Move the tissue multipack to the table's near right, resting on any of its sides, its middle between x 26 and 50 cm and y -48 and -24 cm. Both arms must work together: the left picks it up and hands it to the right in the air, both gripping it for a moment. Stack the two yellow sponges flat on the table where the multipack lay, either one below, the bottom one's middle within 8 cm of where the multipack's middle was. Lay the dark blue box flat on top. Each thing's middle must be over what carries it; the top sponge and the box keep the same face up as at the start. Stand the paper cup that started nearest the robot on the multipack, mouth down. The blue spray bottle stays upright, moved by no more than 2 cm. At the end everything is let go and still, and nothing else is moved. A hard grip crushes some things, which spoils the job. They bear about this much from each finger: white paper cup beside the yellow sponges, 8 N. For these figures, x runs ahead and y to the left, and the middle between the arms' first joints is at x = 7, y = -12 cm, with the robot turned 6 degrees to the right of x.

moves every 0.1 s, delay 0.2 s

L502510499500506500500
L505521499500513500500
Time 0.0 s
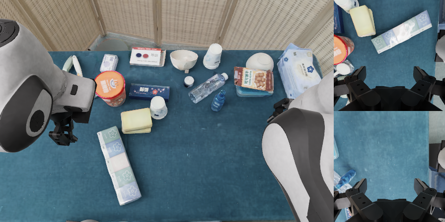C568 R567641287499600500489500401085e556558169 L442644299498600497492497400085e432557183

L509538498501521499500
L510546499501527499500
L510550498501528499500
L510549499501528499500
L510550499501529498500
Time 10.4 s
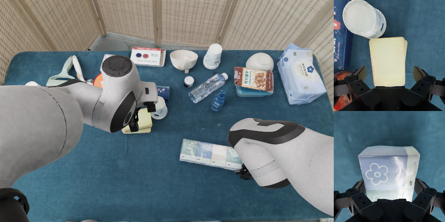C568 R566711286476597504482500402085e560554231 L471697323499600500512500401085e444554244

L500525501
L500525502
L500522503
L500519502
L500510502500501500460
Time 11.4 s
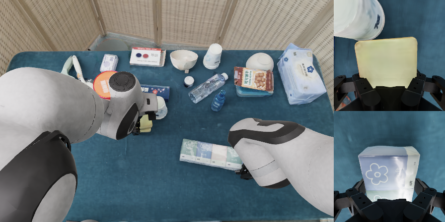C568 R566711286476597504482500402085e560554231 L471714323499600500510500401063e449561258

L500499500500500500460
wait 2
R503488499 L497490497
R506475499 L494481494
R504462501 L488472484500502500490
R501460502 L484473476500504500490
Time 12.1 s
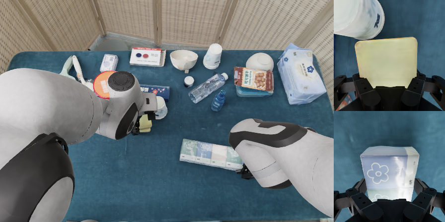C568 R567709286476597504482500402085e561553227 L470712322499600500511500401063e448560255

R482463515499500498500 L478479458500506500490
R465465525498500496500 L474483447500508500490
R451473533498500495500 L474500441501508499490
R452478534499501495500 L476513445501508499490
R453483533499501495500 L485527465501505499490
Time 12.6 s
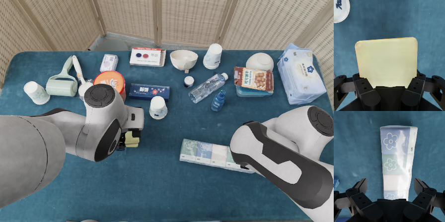C568 R557689294479598504483500402085e562550206 L460701303499600500500500400063e440551235

R450484534498500495500 L493527485501503500490
R449486535498500495500 L499523501
R450488535498501494500 L500518502
R449493535499501494500 L500507503501499500522
R447495536499500495500 L500501502500499500522
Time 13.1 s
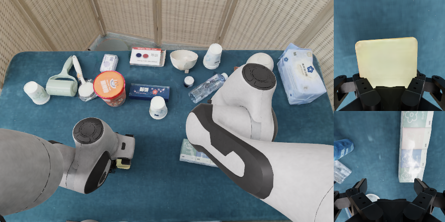C568 R531679311488599502482500402085e556550215 L454712289499600500492500400063e440552238

R448499536499500496500 L500499502500500500522
R448501536499500497500 L500500501500500500515
R449510535499500497500 L500500501500500500506
R450517533499501496500
R468524523499501496500
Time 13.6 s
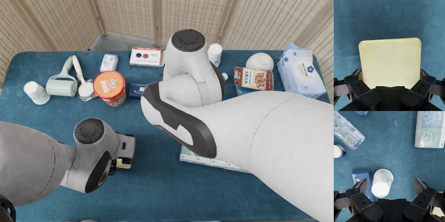C568 R504678330495600501482500402085e549556234 L454713289499600500493500400085e441553240

R483524512499500497500
R498513503
R498503502
R497499500
hold
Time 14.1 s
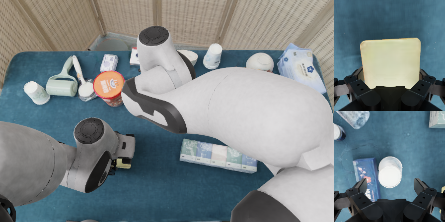C568 R493687337500600499482499402085e543564249 L454713290499600500493500400085e441553240

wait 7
R500507501
R499514501
R499520501500500500483
R499519501500500500483
R500518501500500500487
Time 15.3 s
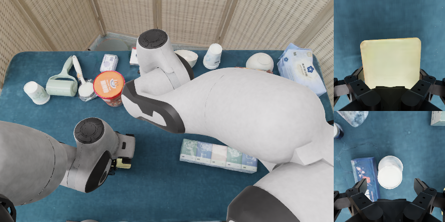C568 R492691337500600499482499402083e542565250 L454713290499600500493500400085e441553240

R500518501
R500518500
R500516500
R500508500501500500488
R500501501501500500488
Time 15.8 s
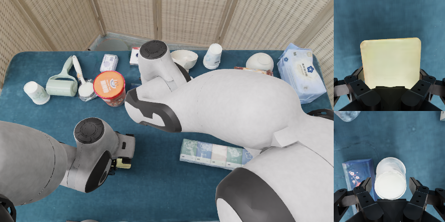C568 R492701337500600499482499402068e541569255 L454713290499600500493500400085e441553240

R501498500500500500491
R501498499
hold
hold
hold
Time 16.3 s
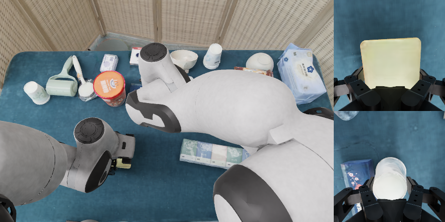C568 R492702338500600500482500402056e540570256 L454713290499600500493500400085e441553240

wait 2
R500502500
R501504500
R500503500
hold
R501492500
R501482500
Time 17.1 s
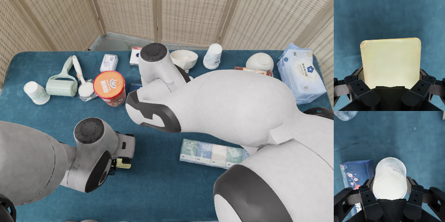C568 R492703337500600499482499402056e541570255 L454713290499600500493500400085e441553240

R507470494
R511467489
R514475488
R512484489
R506496494
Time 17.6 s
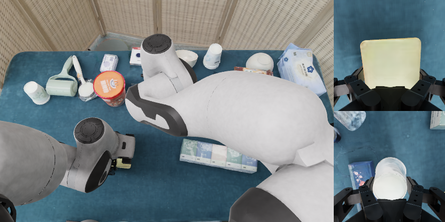C568 R495691335500600500482500402056e543564249 L454713290499600500493500400085e441553240

R501500498
R498501501
R499501502
hold
hold
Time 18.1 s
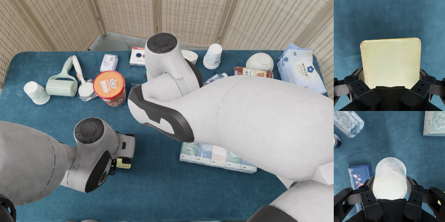C568 R497688333500600499482499402056e545561245 L454713290499600500493500400085e441553240

hold
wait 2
R510496491 L500488500
R520493482 L500476500
R536486468 L500461499
R543483461 L500457498
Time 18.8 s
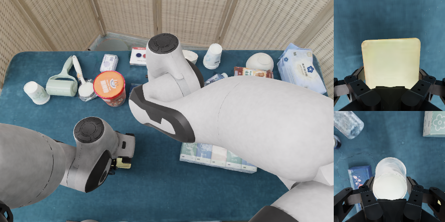C568 R499687331500600499482499402056e546560242 L454711290499600501493501400085e440552237

R547483457 L507459515
R547484458 L514464531
R547488458 L521475547
R548491458 L523484551
R547498457 L524491554
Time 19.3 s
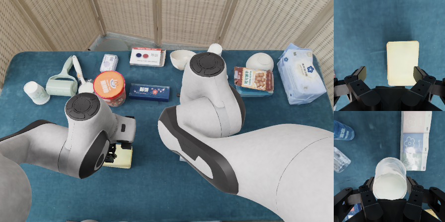C568 R522679311500600499482499402056e554551218 L458690300500600501493501400085e435550217

R547503457 L523492554
R537517466 L523496554
R528527476 L523501554
R512526490 L523507555
R504518498 L523509555500501500500
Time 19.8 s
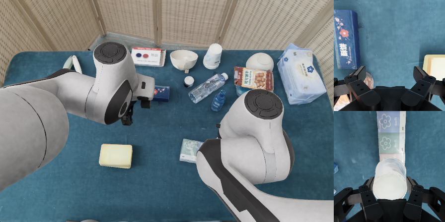C568 R545682291500600499482499402056e559550197 L471686328500600501493501400085e442553239

R499511502 L520516552
R499512500 L519522548
R500507500500500500524 L511525531
R500502500500500500524 L505523515
R500499500501500500521 L499510502
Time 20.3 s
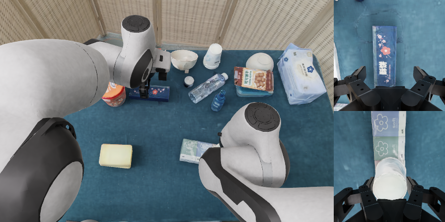C568 R547691290499600499482499402058e558549204 L483695354501600501492501400085e450564262

R500499499500500500512 L498501502
L498496501
L497497500
L497498500
L497498500
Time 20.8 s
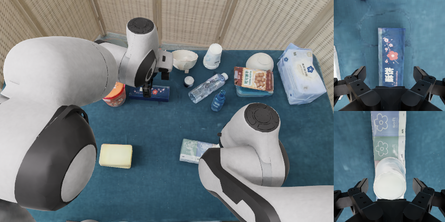C568 R547691290499600499482499402080e558549204 L484700357501600501492501400085e451568267

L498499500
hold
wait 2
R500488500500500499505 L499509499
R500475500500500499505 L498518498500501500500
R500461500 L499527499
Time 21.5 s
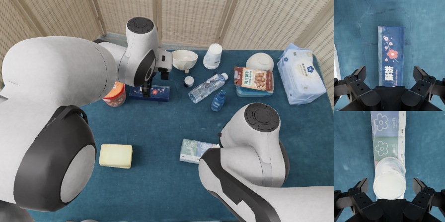C568 R547690289500600499482499402081e559550202 L483700357500600501492501400085e451568267

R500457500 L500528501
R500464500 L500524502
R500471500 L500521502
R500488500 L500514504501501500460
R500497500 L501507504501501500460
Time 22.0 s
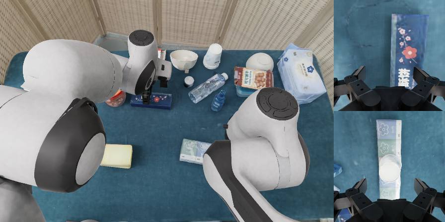C568 R547671290500600500482500402085e560552186 L483711355500600500491500400085e453572272

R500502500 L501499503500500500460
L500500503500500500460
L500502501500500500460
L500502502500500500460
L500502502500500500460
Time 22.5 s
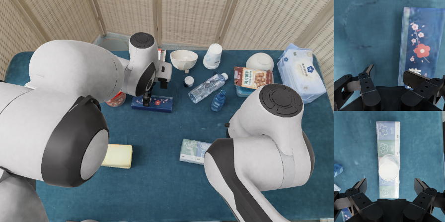C568 R547669289500600499482499402085e560552184 L483713356499600500490500400050e453574273

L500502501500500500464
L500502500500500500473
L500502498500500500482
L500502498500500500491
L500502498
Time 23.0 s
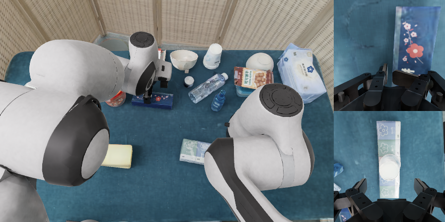C568 R547669290500600499482499402085e560552184 L483713357500600501490501400005e453574274

L500502497
L500502497
L500502497
L500490497499500500540
L501477496499500500540
L503465492500501500540
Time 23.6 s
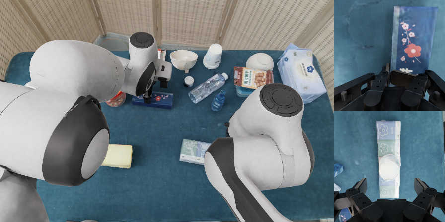C568 R547669290500600499482499402085e560552184 L483713357500600501490501400002e453573273

L506462486500501500540
L509477478499502500540
L511489476499502500540
L506497485500501500540
L501497495500500500539
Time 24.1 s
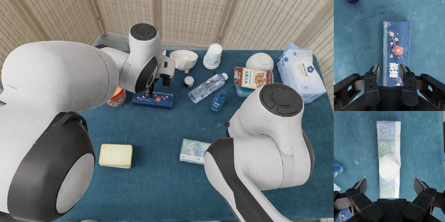C568 R547669290500600499482499402085e560552184 L486700351499600500488500401042e452566265

L498497501500500500531
L499497500500500500522
L501497499500500500513
L501498499500500500505
L500498499
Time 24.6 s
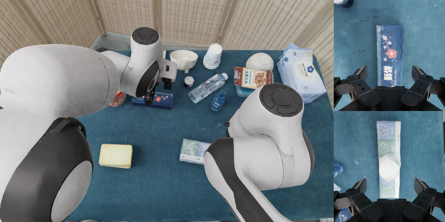C568 R547669290500600499482499402085e560552184 L487700348500600500487500401082e452565263

hold
hold
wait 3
L500509500
L499518500
L500527501500501500500
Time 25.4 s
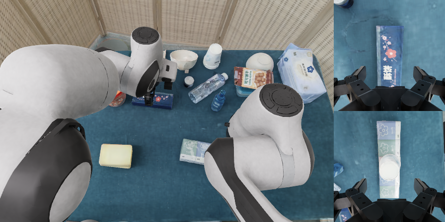C568 R547669290500600499482499402085e560552184 L487700348499600500487500401085e452565263

L500528502
L501524503
L501521503
L500511502501500500460
L500503502501500500460
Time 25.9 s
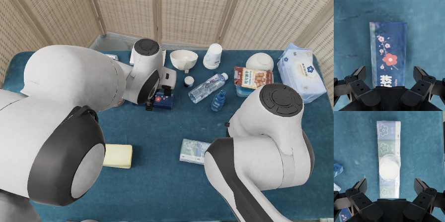C568 R547669290500600499482499402085e560552184 L486712348499600500487500401085e454570269

L500498502500500500460
L499500500500500500460
L499501500500500500460
L500501501500500500460
L500501501500500500460
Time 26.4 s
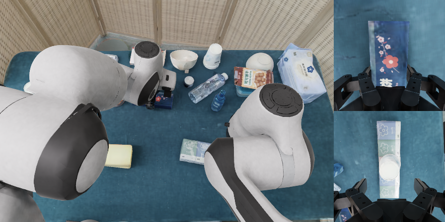C568 R547669290500600499482499402085e560552184 L486714348499600500487500401054e454571270

L500501501500500500460
L500488498500500500460
L500474495
L499462470
L497460448500498500490
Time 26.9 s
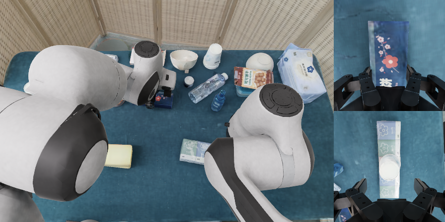C568 R547669290500600499482499402085e560552184 L486712348499600501487500401053e453569268

L488466437
L480467444500498499490
L468472448500498500490
L463476447500498500490
L460486446
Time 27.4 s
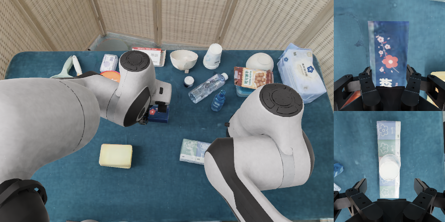C568 R547669290500600499482499402085e560552184 L480693324500600500490500401053e446555243

L459491446
L460502448500499500490
L461510449
L474521467
L486526483
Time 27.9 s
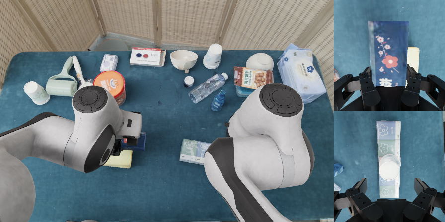C568 R547669290500600499482499402085e560552184 L460689296500600500492500400053e435550215

L498523498
L499517500
L500506501500499500532
L500500500500499500532
L500499500500500500532
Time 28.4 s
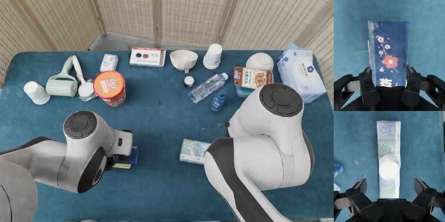C568 R547669290500600499482499402085e560552184 L454700289500600500492500400053e435549218

L499499499500500500524
L499499499500500500516
L499499499500500500507
L500500498
L500500499
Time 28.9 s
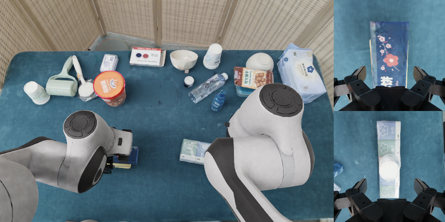C568 R547669290500600499482499402085e560552184 L454700289500600501493501400085e435549219

hold
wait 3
L500488500
L500475500
L500460499
L499456499
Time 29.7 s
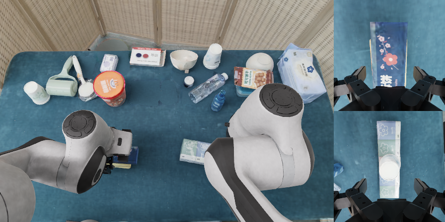C568 R547669290500600499482499402085e560552184 L454697289500600501493501400085e434550215

L499464499
L499472499
L499488499
L499496500
L500502500
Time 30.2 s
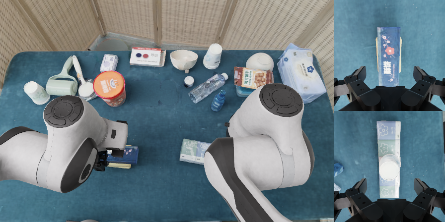C568 R547669290500600499482499402085e560552184 L454679289500600501493501400085e428554192

hold
hold
hold
hold
hold
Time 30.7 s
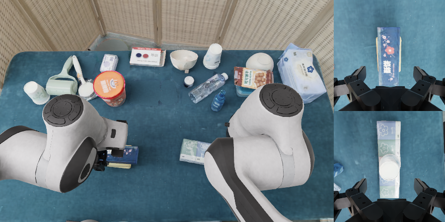C568 R547669290500600499482499402085e560552184 L454678289500600501493501400085e427554191

hold
hold
hold
hold
hold
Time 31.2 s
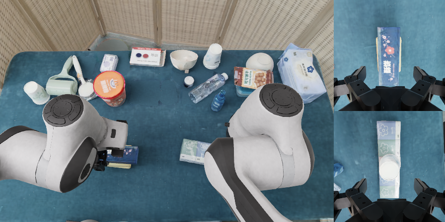C568 R547669290500600499482499402085e560552184 L454678289500600501493501400085e428554191

hold
hold
hold
hold
hold
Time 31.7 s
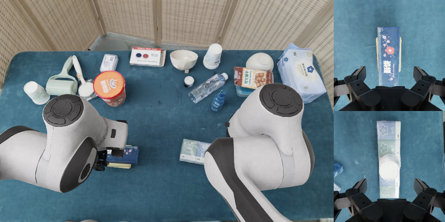C568 R547669290500600499482499402085e560552184 L454679289500600501493501400085e428554191

done
